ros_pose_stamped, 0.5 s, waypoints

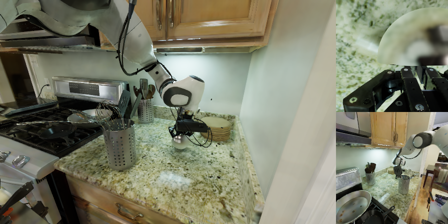R 628 -182 21, 9 23 -97, -56 82 14, 16. Camera 46 -390 404, 86 39 -33, 42 -91 2
pose: {position: {x: 0.6283, y: -0.1816, z: 0.0206}, orientation: {x: -0.285, y: 0.951, z: 0.099, w: 0.076}}
gripper: {position: 0.0164}

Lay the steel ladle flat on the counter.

pose: {position: {x: 0.6276, y: -0.1801, z: 0.0209}, orientation: {x: -0.285, y: 0.950, z: 0.099, w: 0.075}}
gripper: {position: 0.0303}
